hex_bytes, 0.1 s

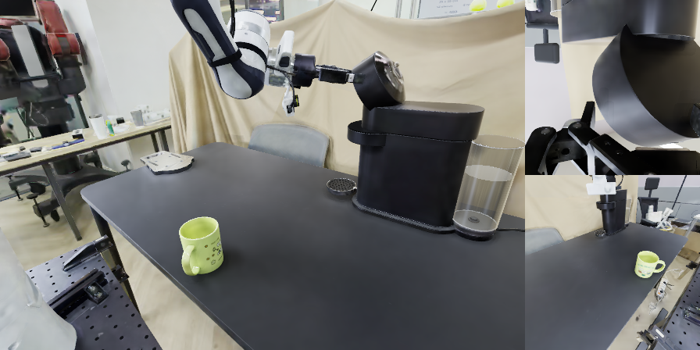R 231 83 707, 98 18 -10, 10 1 99, 84. Camera 446, -3 42 91, 100 7 0

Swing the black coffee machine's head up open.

803803804800800800000
